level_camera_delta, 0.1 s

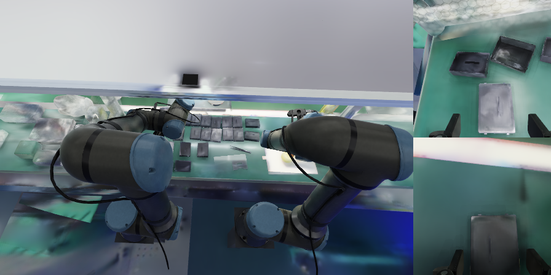R 445 994 587, 6 92 38, 100 -9 5, 69. L -252 941 518, -58 80 -12, 4 18 98, 75. Camera 1023, 1 87 49, 100 -1 0

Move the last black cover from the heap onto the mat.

R501507505500500500499 L500500500500500500499
